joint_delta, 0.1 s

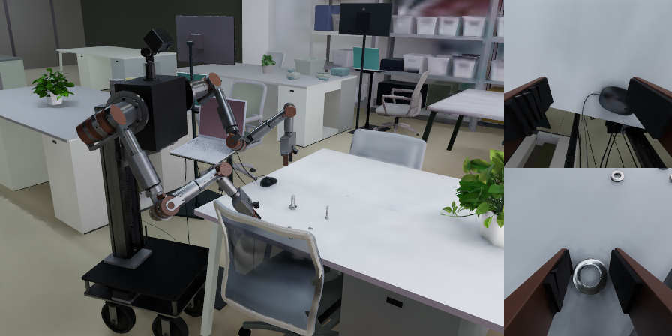R joints -59 78 41 -96 7 76 41, 475 -80 21, 57 24 -79, 39 -92 0, 37. L joints -127 -107 65 -102 33 127 21, 459 449 110, 1 0 -100, -1 -100 0, 72. Camera 1027 -1680 875, -32 88 -34, 94 34 0

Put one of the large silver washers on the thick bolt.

R502500501497502504500494 L497502500502499501500499
